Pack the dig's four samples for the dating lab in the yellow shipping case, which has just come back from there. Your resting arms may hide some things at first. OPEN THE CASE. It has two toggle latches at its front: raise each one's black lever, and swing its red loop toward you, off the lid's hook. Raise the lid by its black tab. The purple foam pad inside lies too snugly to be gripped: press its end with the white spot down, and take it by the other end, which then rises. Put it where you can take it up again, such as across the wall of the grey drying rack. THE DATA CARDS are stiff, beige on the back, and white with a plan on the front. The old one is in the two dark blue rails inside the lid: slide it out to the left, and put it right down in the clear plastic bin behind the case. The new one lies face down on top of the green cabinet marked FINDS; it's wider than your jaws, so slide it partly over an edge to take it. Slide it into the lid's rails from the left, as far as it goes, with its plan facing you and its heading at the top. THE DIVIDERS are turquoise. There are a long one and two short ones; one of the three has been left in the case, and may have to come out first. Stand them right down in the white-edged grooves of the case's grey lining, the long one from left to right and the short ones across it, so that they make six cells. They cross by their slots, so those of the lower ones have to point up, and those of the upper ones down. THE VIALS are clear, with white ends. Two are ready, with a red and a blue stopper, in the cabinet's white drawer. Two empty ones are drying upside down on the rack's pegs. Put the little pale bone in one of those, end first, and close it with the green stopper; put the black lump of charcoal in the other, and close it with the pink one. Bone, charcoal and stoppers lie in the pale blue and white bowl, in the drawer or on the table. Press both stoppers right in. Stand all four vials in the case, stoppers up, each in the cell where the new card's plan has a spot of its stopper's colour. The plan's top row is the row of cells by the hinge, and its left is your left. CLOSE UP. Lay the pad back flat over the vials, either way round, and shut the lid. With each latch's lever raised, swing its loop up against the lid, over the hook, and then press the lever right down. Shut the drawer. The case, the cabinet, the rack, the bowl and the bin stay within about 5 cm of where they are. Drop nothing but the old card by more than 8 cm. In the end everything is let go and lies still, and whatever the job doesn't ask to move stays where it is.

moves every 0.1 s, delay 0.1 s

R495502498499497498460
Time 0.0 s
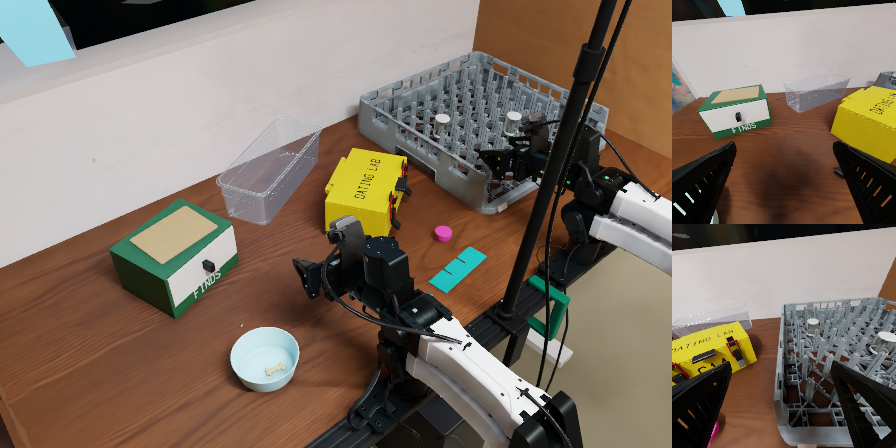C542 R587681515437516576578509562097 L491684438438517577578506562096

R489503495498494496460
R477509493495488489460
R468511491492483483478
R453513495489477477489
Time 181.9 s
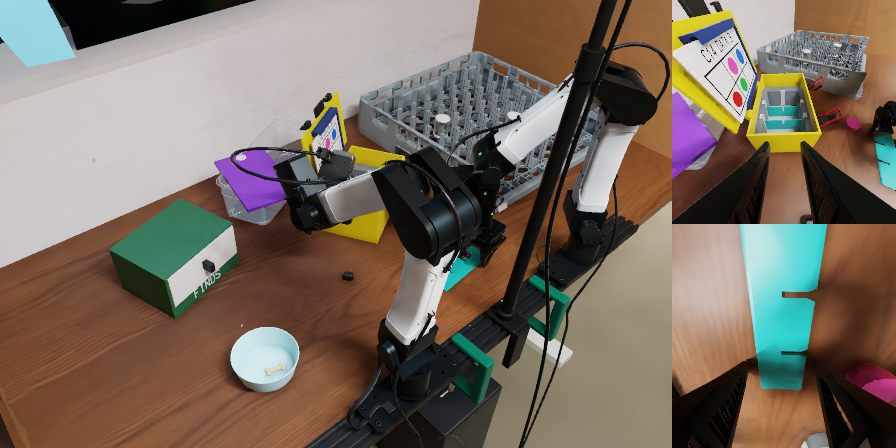C542 R573723472502600499429502571065 L505684479533542584593501463030

R501503499498501497500
R501503499498501497500
R501503499498502498500
R501503499498502498500
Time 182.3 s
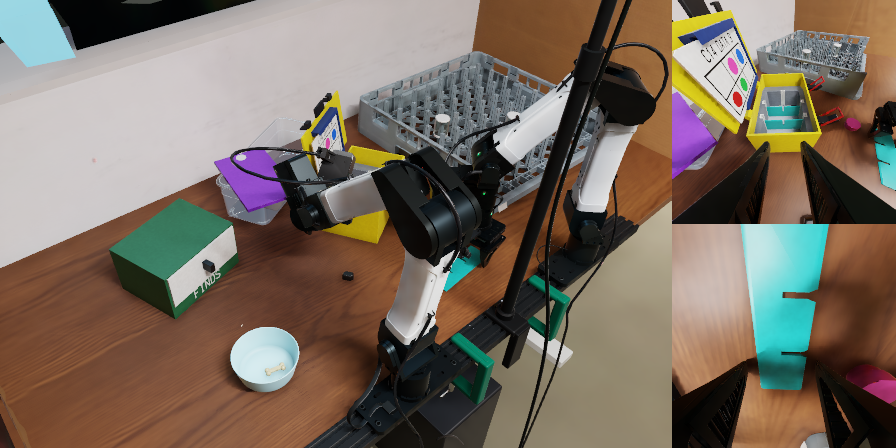C542 R573723472502600498429503570065 L505684479533542584593501463030

R502503499498502498500
R501503499497502497500
R501503499497502496500
R501503499496502496500
R501503499496502496500
R501503499496501496500
R501504499497501497500
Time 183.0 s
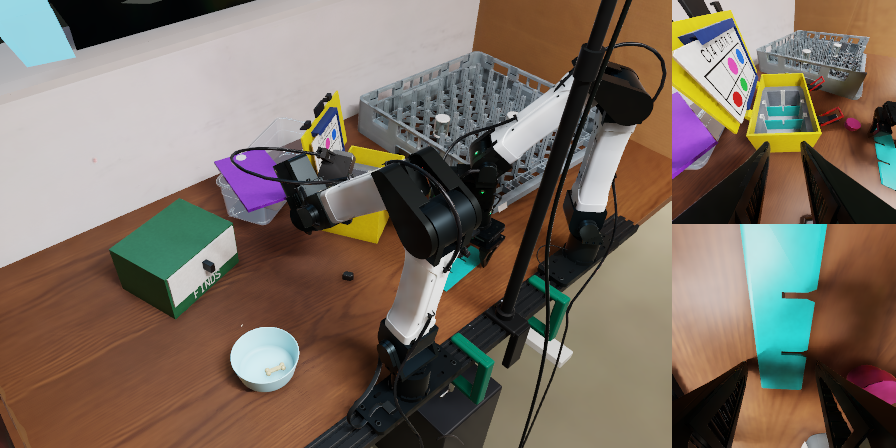C542 R573723471504600497430505571065 L505684479533542584593501463030

R501504499497501497500
R501504499497501497500
R501504499497501497500
R501504499498501497500
R502504499498501497500
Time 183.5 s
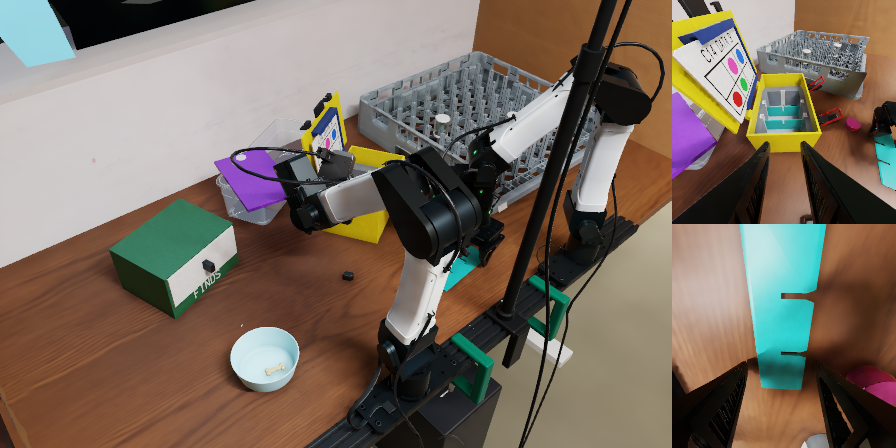C542 R573723471504600496430506571065 L505684479533542584593501463030

R502504499498501497500
R502504499498501498485
R502504499498501498485
R503504499498501498478
R504504499498501498485
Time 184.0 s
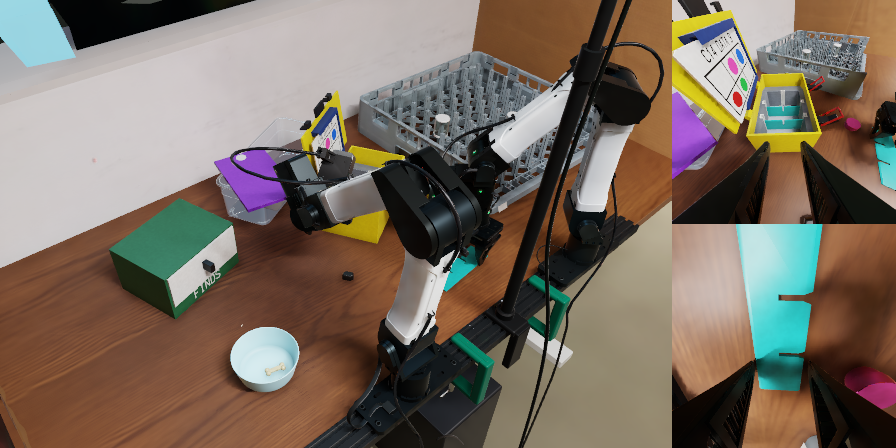C542 R572723472504600496430506571046 L505684479533542584593501463030

R504503499498501497491
R504503499499501497492
R503503499499500498492
R503504499
R503503499
R504503499
R504503499
R504503499
R504503499
R504504499
R504498499
R504492499
R502485499
R499478501
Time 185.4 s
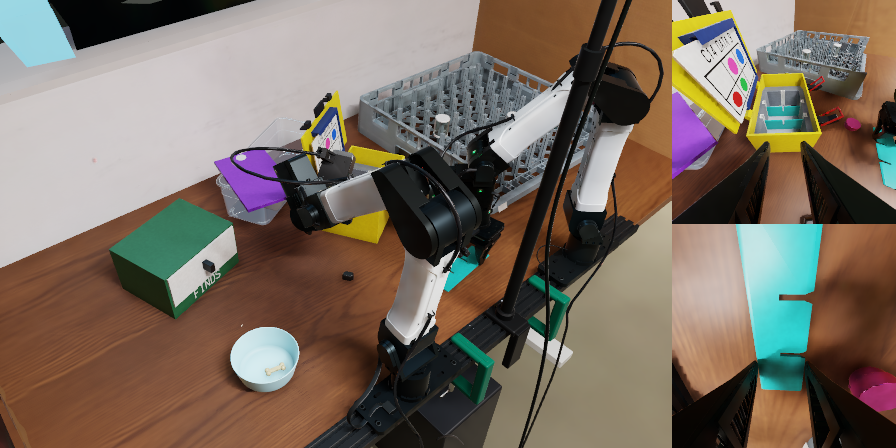C542 R575722471509599494430511571045 L505684479533542584593501463030

R492474503501501503490
R486471504502501506490
R485476504502501507490
R486483504502501507490
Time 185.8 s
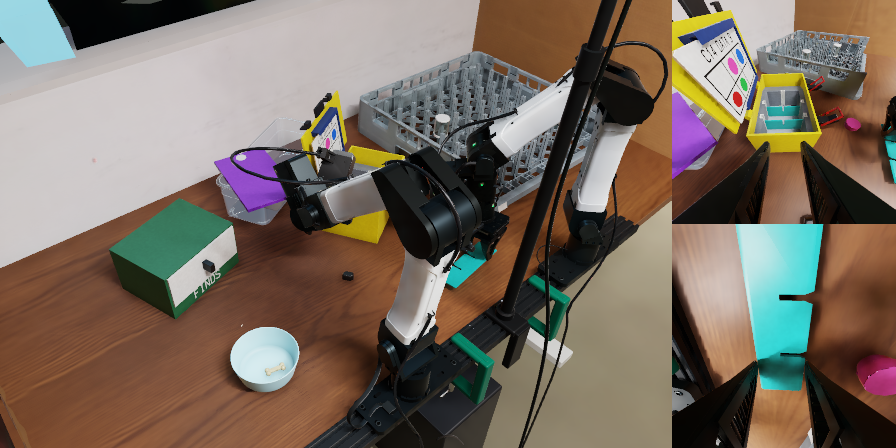C542 R576718470511599493430513571045 L505684479533542584593501463030

R489487504502501506490
R489488504502501506490
R489488504502501506490
R489488504502501506490
R491490503502501505490
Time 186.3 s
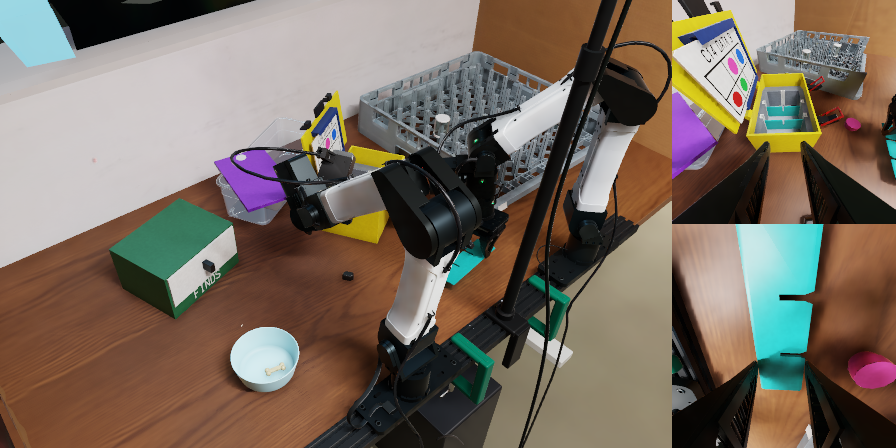C542 R574716471508599494430510571045 L505684479533542584593501463030

R495494503
R499498502
R500499502
R500500502
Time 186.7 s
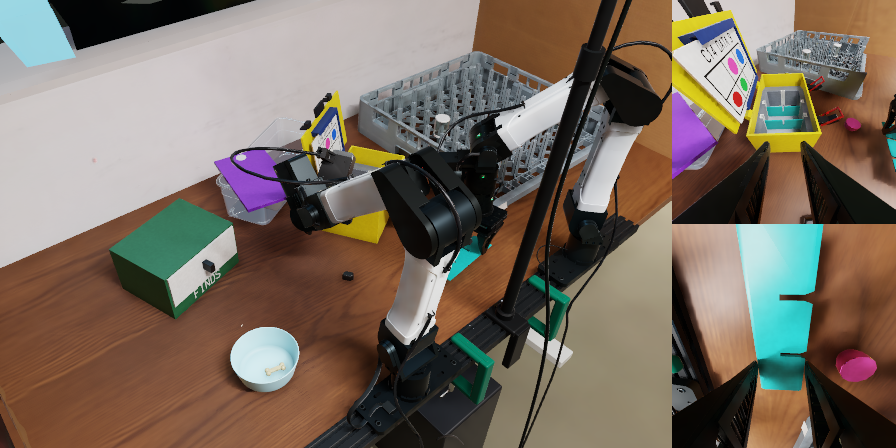C542 R573714471505600494430508571045 L505684479533542584593501463030

R500500502
R500500502
hold
hold
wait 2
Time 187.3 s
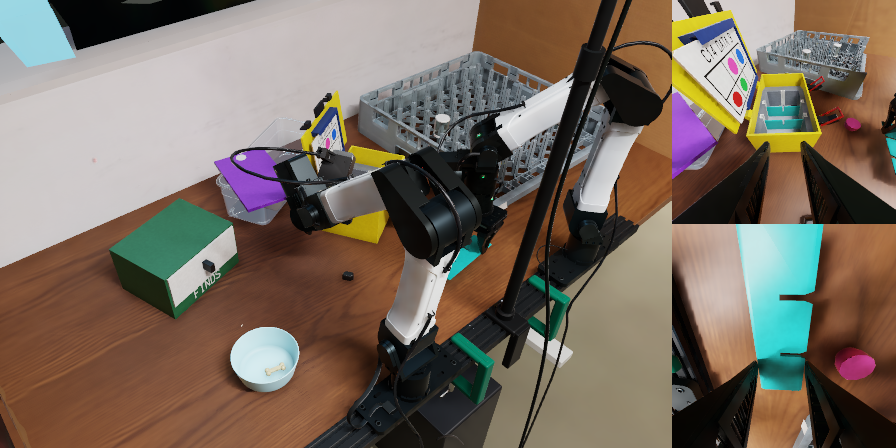C542 R573714471505600495430507571045 L505684479533542584593501463030

R501496504498502498490 L504499503500502504500
R502492507495505497490 L507498507501503507500
R502481516489512497490 L515495510503508518500
R502472521483516496490 L523491513505512527500
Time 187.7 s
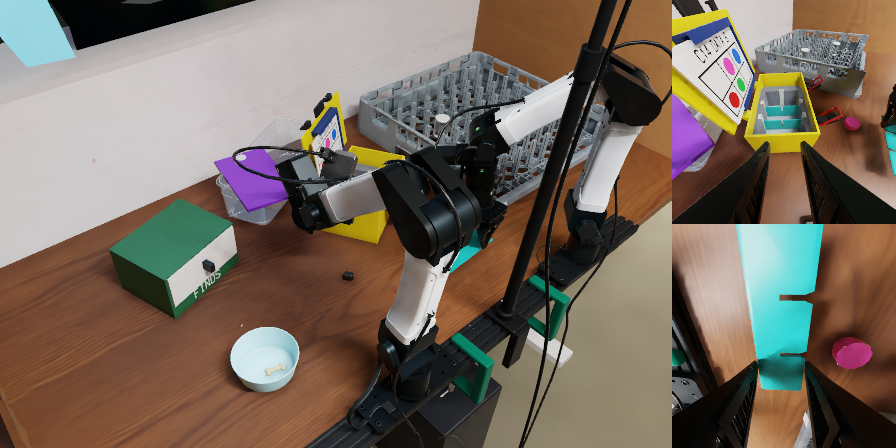C542 R575711475509599492437512577045 L507685480534544583592504460030

R492460529477521502490 L529484507510518537500
R482453534473524509490 L530477500515521544500
R467459526469525515490 L531475493518524548500
R456467515467526519490 L533479489518526549500
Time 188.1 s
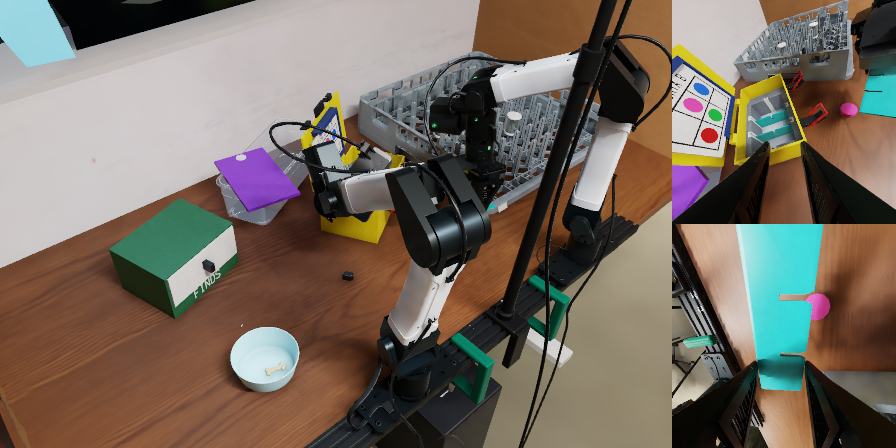C542 R573695490499596471464527589045 L519681480536549580573539444030

R449483497467522517490 L535486488515527550500
R446491487469520515490 L536491489514527550500
R455495486475516511490 L534494495513526551500
R464495491481513509490 L530494501514524552500
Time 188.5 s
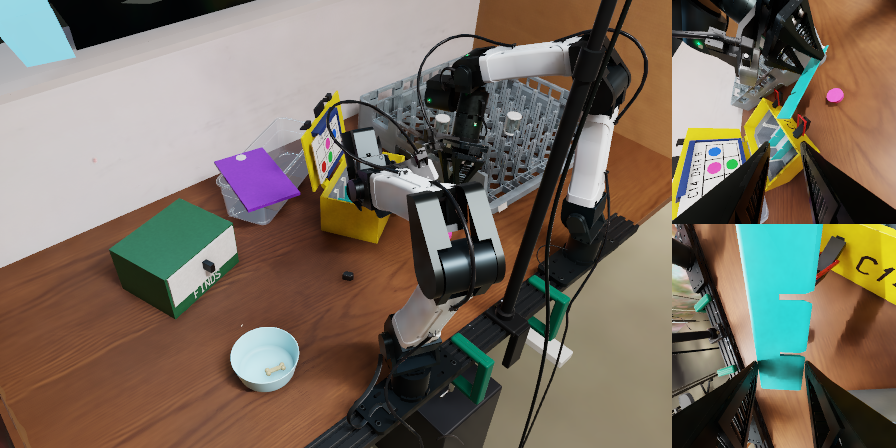C542 R560691492478584450477545586045 L535678476537555575527571434030

R477495493487508506490 L520494506514520548500
R485497494491505504490 L511492509515516545500
R490500495493502503490 L501492509512511535500
R491502496494501503490 L498492508510507527500
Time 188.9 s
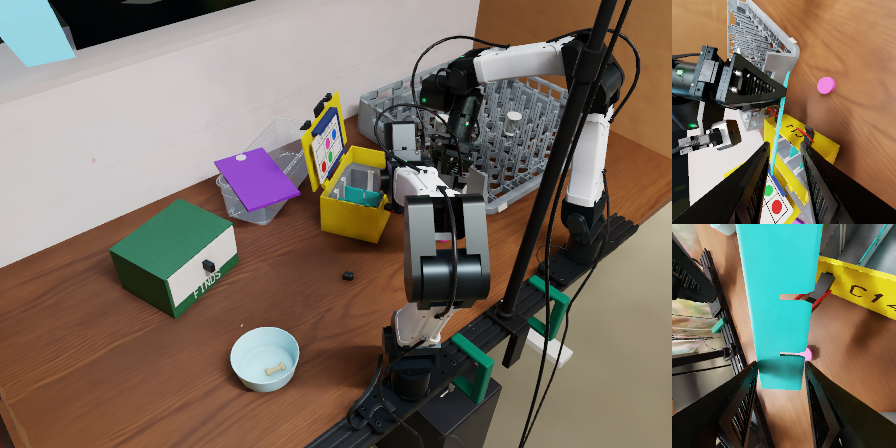C542 R556690491472579446481550584045 L543679477530561573480579442030

R492502496495500503490 L496495512507503517500
R492502497495500502490 L498500516505501510500
R495502497496500501490 L501507522503499506500
R496501498 L503512525502499504500
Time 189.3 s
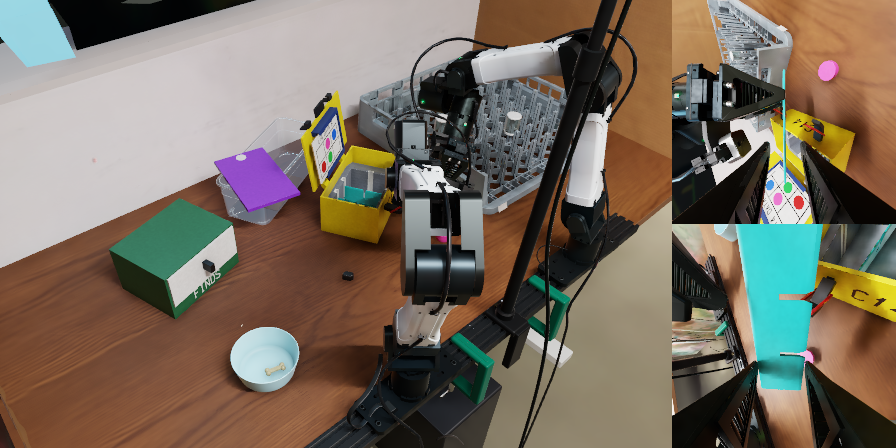C542 R554690490470577444481553583045 L543681481525561575468579447030

R498500498 L504511523501499502500
L503509520
L502501514
L500496509502498501500
